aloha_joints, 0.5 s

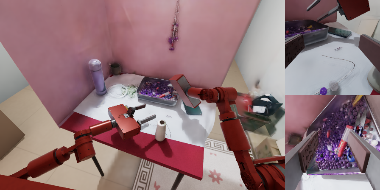R joints 151 -100 -103 -56 14 60 55, 726 -65 98, 76 36 -54, -23 -63 -74, 43. L joints -98 -78 144 -110 6 24 -23, 545 48 87, 64 -75 -14, -75 -65 5, 78. Torso joints 589. Base. Head 8 41. Camera 109 7 575, 74 12 -66, 16 -99 0
[-1.715, -1.367, 2.521, -1.914, 0.110, 0.423, -0.395, 0.83, 2.636, -1.750, -1.799, -0.978, 0.245, 1.052, 0.953, 0.45, 0.589, 0.000, 0.000, 0.000, 0.145, 0.721]

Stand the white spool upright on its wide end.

done
